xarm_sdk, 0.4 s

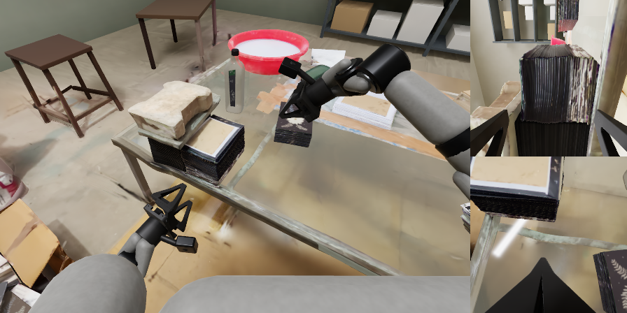R 568 -63 205, 24 63 -74, 94 -35 0, 0. L 407 191 68, 83 -55 6, 5 -4 -100, 78. Base. Camera 65 60 561, 70 0 -71, 0 -100 0
right.set_servo_cartesian([568.3, -63.4, 204.9, 179.7, -42.2, 69.9])
right.set_gripper_position(0)
left.set_servo_cartesian([406.5, 191.2, 67.6, -86.3, -0.1, -123.7])
left.set_gripper_position(733)
base.move(0.0, 0.0, 0.0)

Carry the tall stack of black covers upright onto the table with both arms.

right.set_servo_cartesian([568.4, -63.4, 205.0, 179.7, -42.3, 70.0])
left.set_servo_cartesian([406.7, 191.3, 67.6, -86.4, 0.0, -123.7])
left.set_gripper_position(730)
base.move(19.4, -5.2, 1.2)
